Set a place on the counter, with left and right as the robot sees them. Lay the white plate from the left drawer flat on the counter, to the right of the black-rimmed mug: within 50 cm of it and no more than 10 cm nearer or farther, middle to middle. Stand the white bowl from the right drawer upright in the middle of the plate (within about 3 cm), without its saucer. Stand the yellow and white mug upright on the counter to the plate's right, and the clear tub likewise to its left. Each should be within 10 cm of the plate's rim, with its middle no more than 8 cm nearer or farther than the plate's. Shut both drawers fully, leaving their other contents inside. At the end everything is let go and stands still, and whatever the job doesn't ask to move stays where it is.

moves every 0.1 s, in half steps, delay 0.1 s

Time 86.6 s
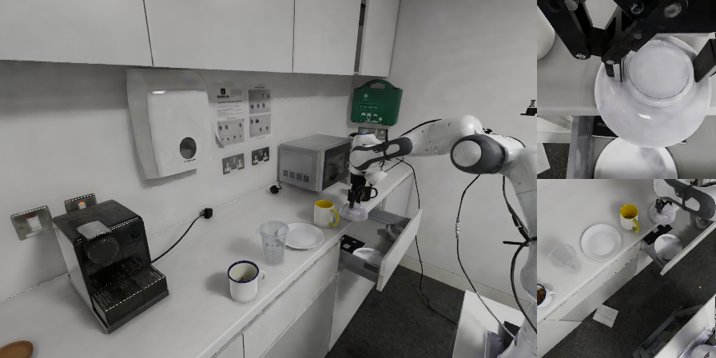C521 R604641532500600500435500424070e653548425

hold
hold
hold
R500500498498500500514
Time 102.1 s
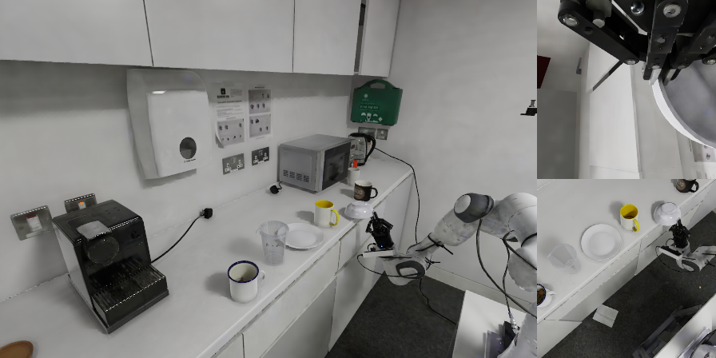C521 R621640520462412530570452447006e687605444

R506458485505498505493
R500464488507498505493
R499468490507498507493
R499468492507498507493
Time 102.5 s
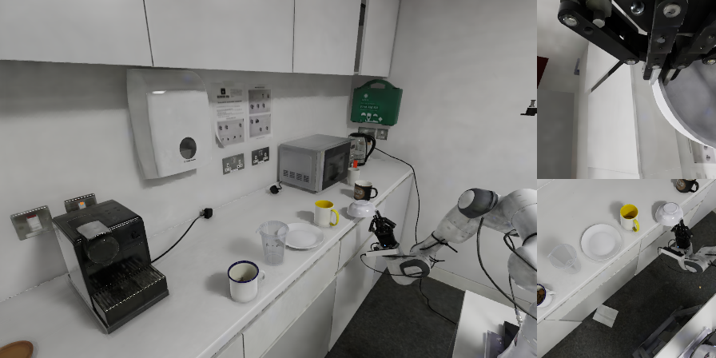C521 R622638518461413531569450448006e689601444

R501468492509498507493
R499472496507498505493
R496480497506498503493
R494488499
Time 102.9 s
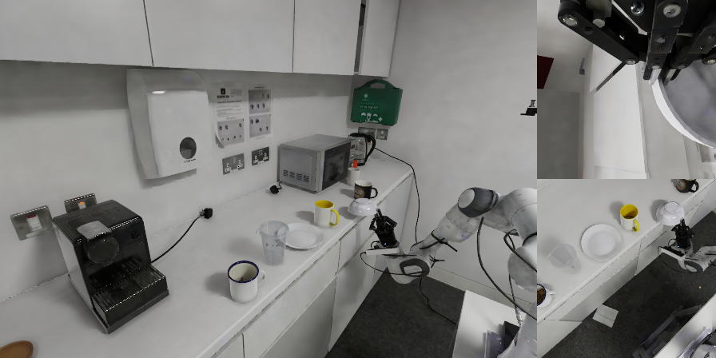C521 R623635517463412529571453447006e689600444

R496496499
hold
R502504502
R504504503
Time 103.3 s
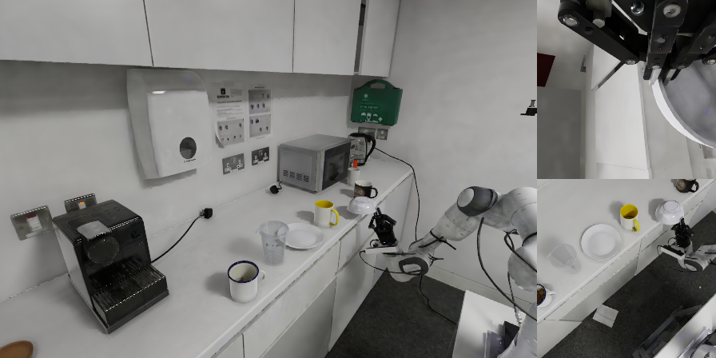C521 R622633517463411527571454447006e688600444

R504504503
R504504503
R504504503
R504504503
R504504503
R504504503
R504504503
R504504503
R502504502
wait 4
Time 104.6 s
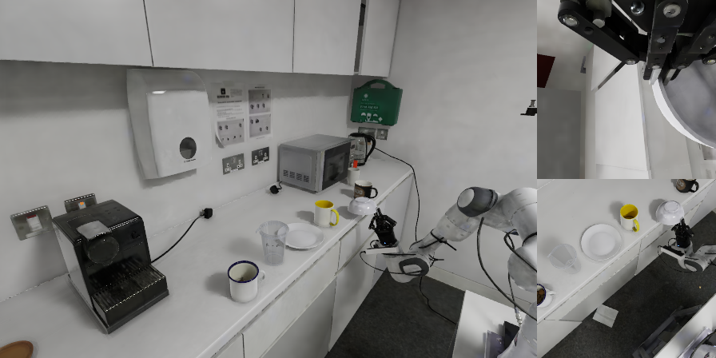C521 R623634517463411528571454447006e688600444

hold
hold
hold
hold
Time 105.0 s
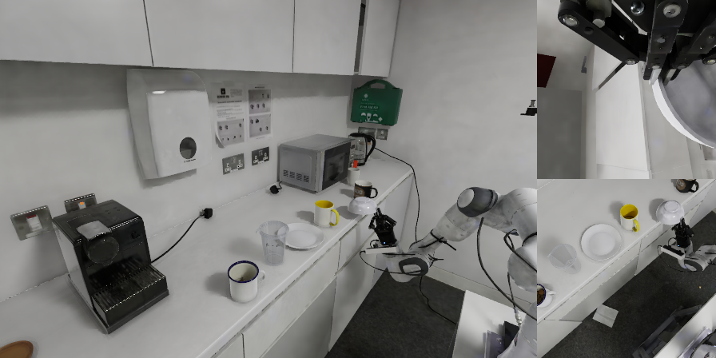C521 R623634517463411527571454446006e688600444

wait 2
R501494492507498495493
R502486486513498492493
R504472470525496481493
R504460454536496471493
R505452444545494464493
R502444442548494460493
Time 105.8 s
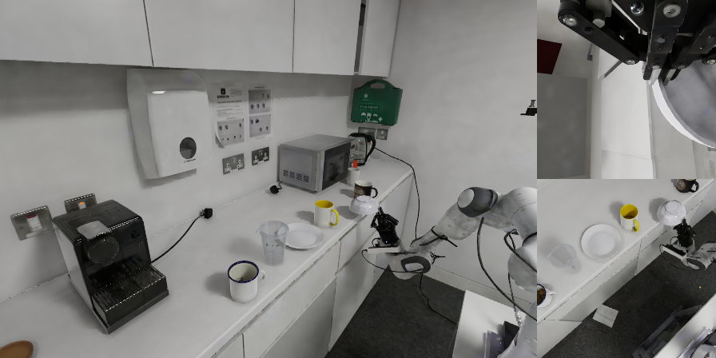C521 R624631515459411518569456442006e689599444

R496440441550494458494
R490440440550494456493
R482446437550494458493
R480450437550496458493
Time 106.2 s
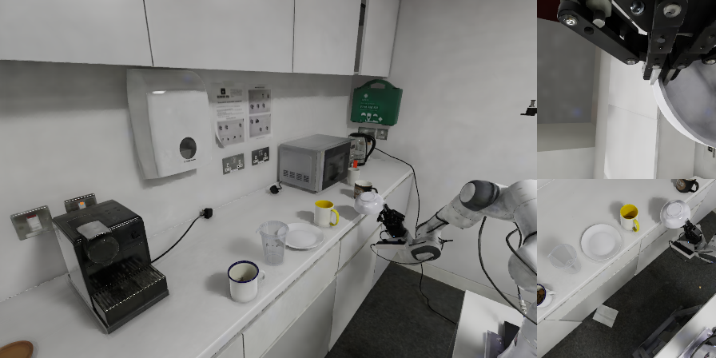C521 R625624508444417497563459434006e689590443

R474454434550496460493
R473458434550496460494
R469462433550496460493
R465464433550498460493
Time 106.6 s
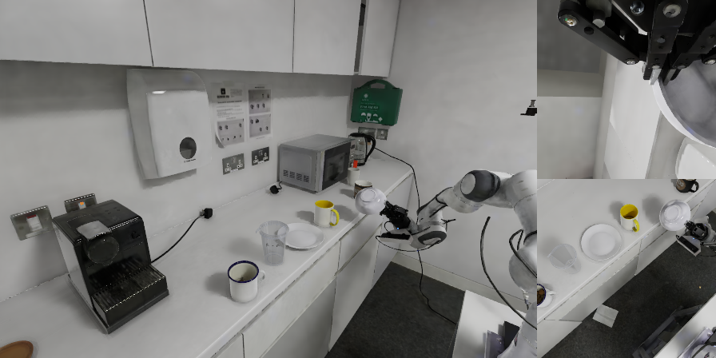C521 R623618500431431477559465427006e686579442

R461468432550500460493
R457470432548502460494
R455472429548502460493
R455474427548502460494
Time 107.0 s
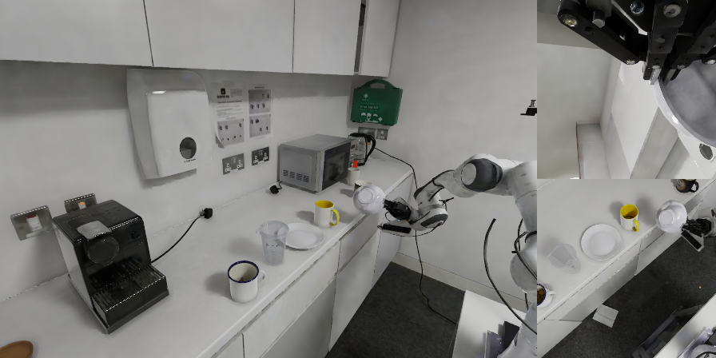C521 R617614493423450461557474422006e681568439

R455476425550504460494
R455478425550504460494
R455482425552504460494
R456484423551502462494
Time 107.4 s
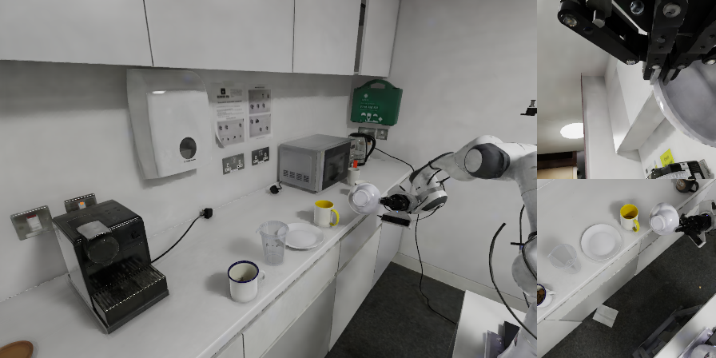C521 R609611486417474450555482418006e675553432

R456490423551502462494
R455492425551502462494
R455496425551502462494
R457498426553502465494
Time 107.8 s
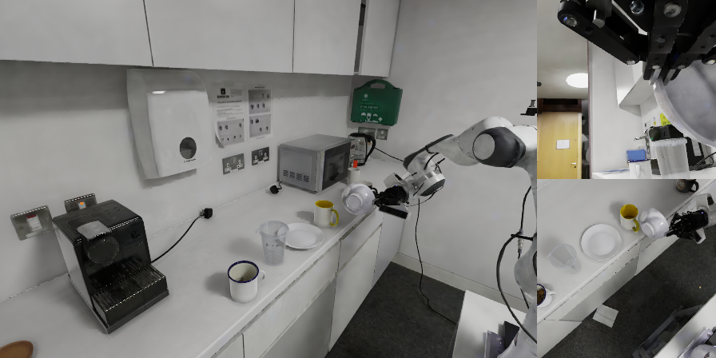C521 R600610478416501446554492416006e669540420

R457500428553502465494
R459502428553502465494
R459504432553500465494
R460506434553500467494
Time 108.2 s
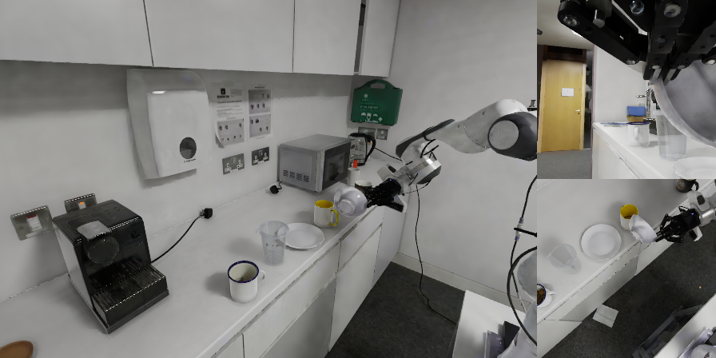C521 R590610470419528448555502416006e664529406

R459510442555498467494
R462512449555498467494
R463516461553498467494
R464518471553500467494
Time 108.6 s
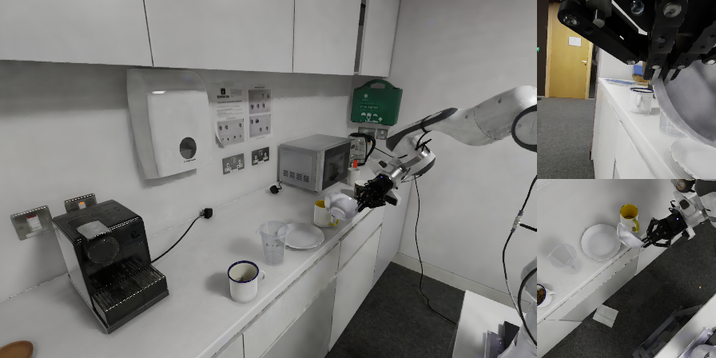C521 R579611463427552455559513420006e662523392

R464520485551500464494
R462522495551500464494
R461524507551500464494
R457528517551500466494
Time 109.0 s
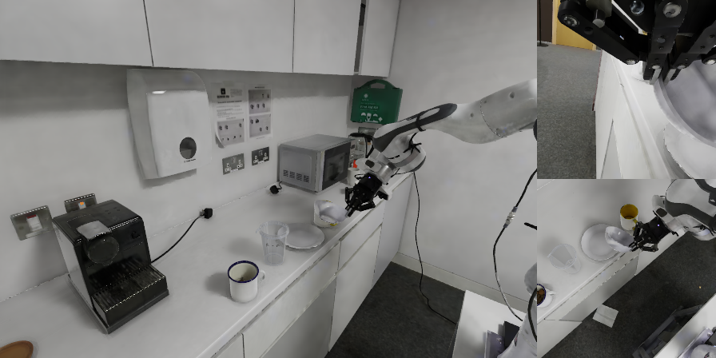C521 R570615460439572468564521426006e660520383

R456530524551500466494
R456530530551500466494
R453532538551500468494
R448534542551498468494
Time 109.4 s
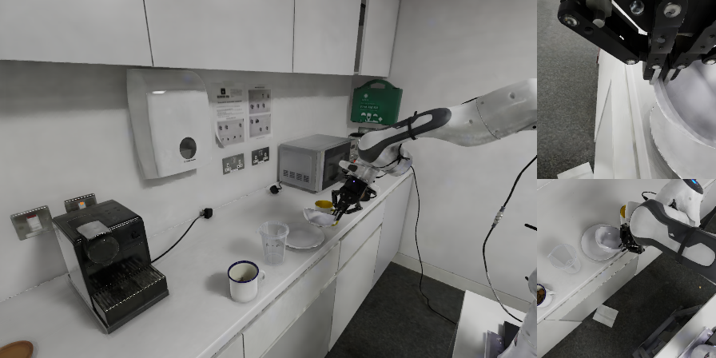C521 R561620462454588486569526432006e656520381

R441538547550498470494
R435540552550498470494
R441548551539498481494
R452552546526498489494
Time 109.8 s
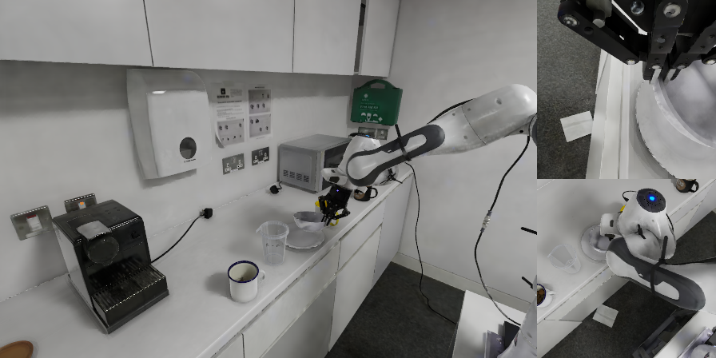C521 R553627465471595507575528441006e652522384

R468550544517500496494
R480542544514500498494
R485530540514500500494
R485518534512500500494
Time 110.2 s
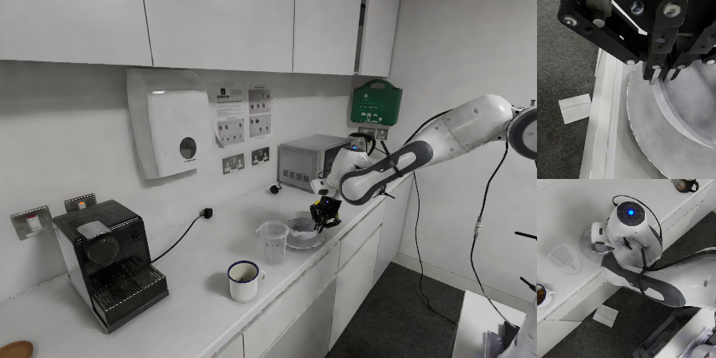C521 R548636467475596513577528443006e647525390

R486504528512500500494
R491500525510500501494
R493500525510500503494
R495504524510500503494
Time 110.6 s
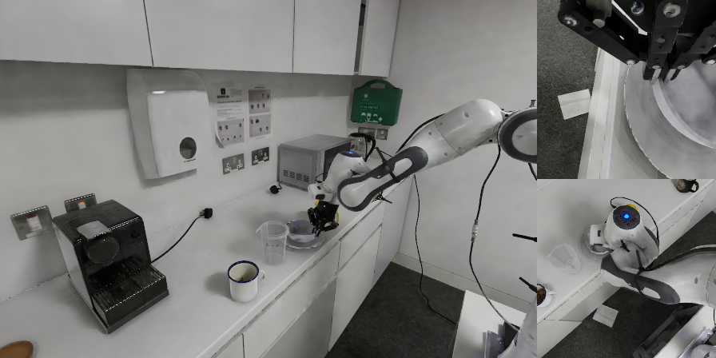C521 R547640468476596514578528444006e645527393

R497506524510500503494
R497510522508500501494
R499504520508500501494
R502502518508500501494
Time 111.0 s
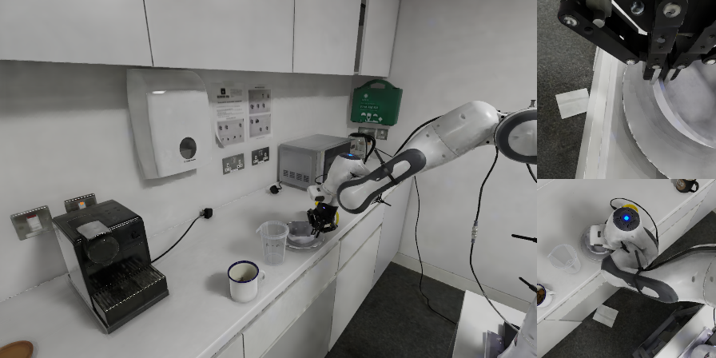C521 R546641469476596515578528444006e644528394

R502502518508500501494
R502502518508500501494
R502502518506500501494
R502502518506500501494
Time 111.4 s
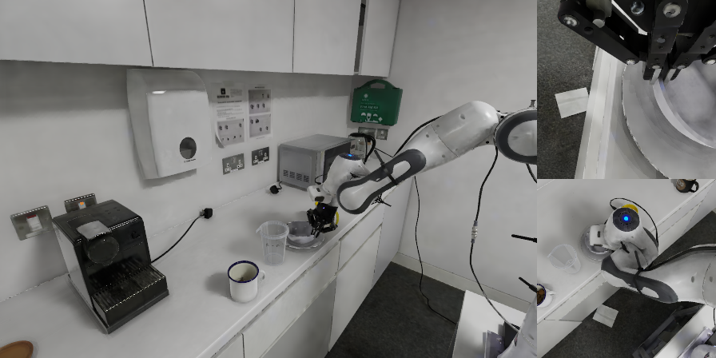C521 R546641469476596516578529444006e644528394

R502502514
R501500510
R501498506
hold
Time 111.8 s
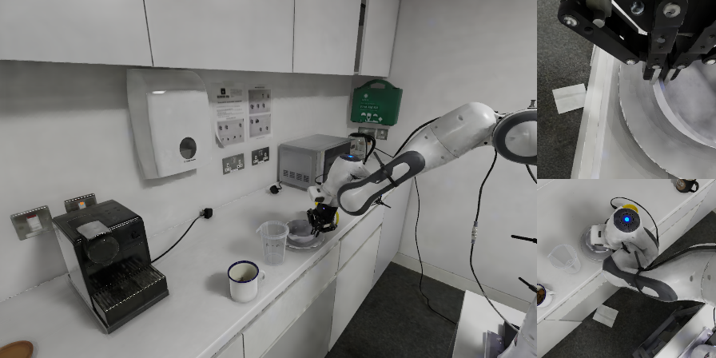C521 R546642471475595518578530445006e643528394

hold
hold
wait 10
R500498498500500500520
R500498498500500500520
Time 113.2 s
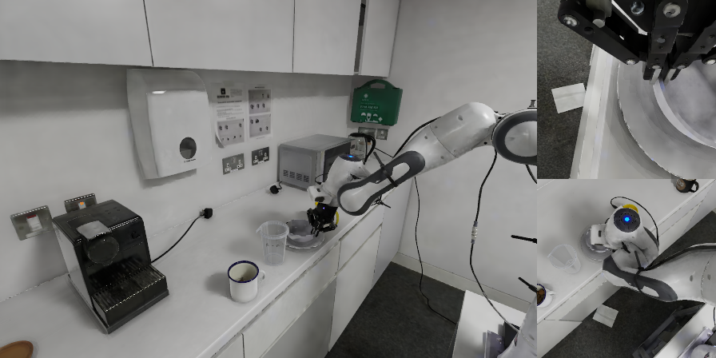C521 R546642471475595518577531445006e643528395

R500498498500500500519
R503502496500500500510
R505504495
R505506495
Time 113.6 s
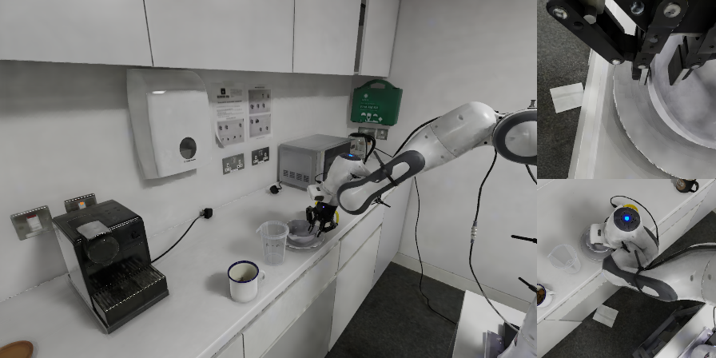C521 R546641472475595518577531445026e643528394

R505506495
R505506495
R505506495
R503504494
R503502496
hold
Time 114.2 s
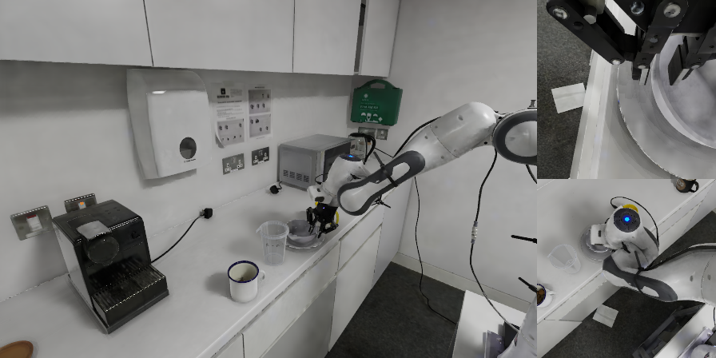C521 R546642471475595518578531445026e643528394

R504484497
R507470495
R518442486
R531418476
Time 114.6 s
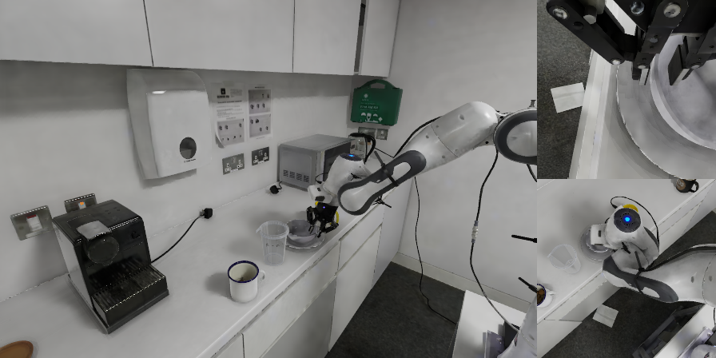C521 R546640471475595519577531445026e644527393

R557404453
R577398434
R591404421
R598410416
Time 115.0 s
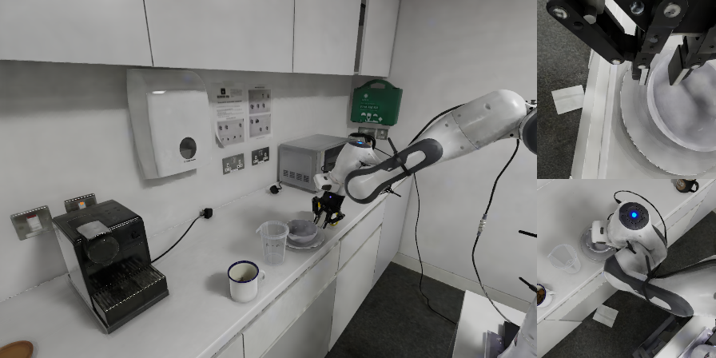C521 R551627467474595520576532444026e651522384

R582432428
R566450444
R541474463
R523490479
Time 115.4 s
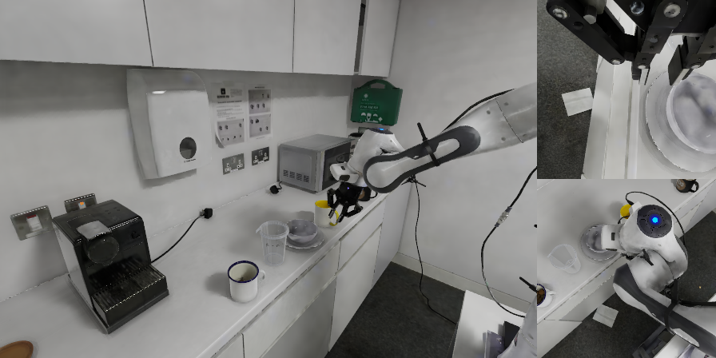C521 R562616458475595520576532444026e660518369

R511500489494496499500
R505502495494496499500
R501500496494496499500
hold
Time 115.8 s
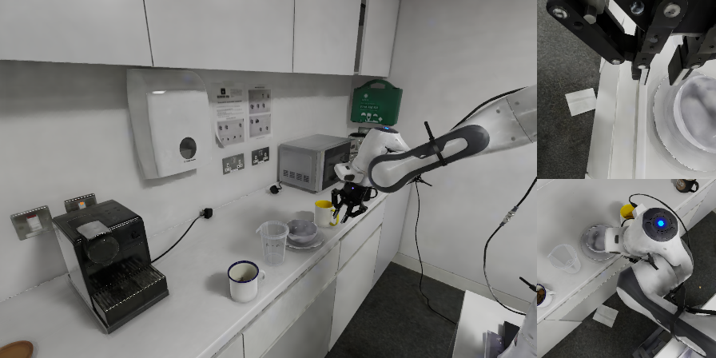C521 R564616456476595520577531444026e661518366

R496496497
R494494499
R494494501
R496494503
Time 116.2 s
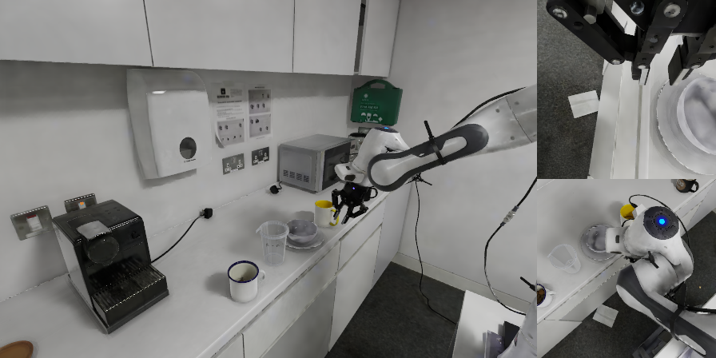C521 R564616456475595518577530445026e661518366

R497496504
hold
hold
hold
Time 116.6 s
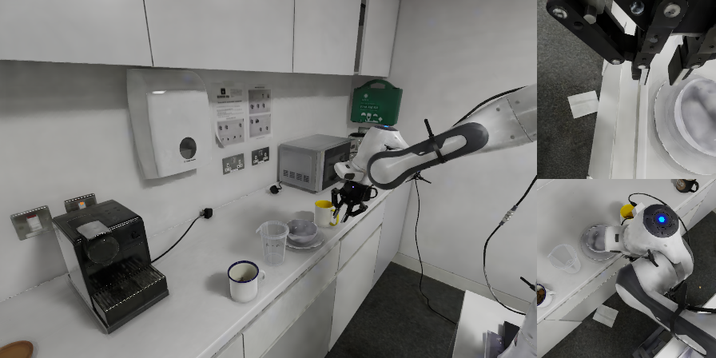C521 R564615456475595518577531445026e661518366

hold
hold
hold
hold
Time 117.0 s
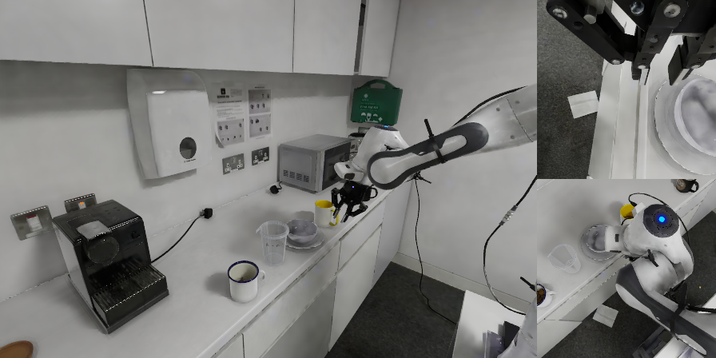C521 R564615456475595518577530445026e661518366

hold
hold
hold
hold
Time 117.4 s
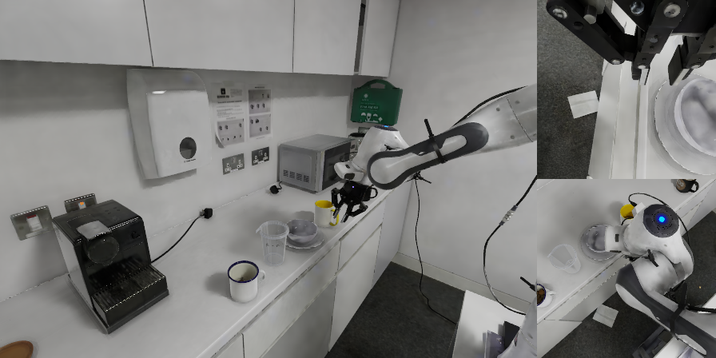C521 R564615456475595518577530445026e661518366

hold
hold
hold
hold
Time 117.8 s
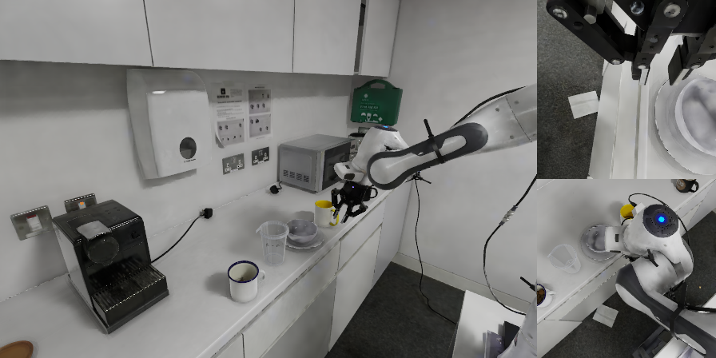C521 R564616456475595518578530445026e661518366

hold
hold
hold
hold
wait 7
done
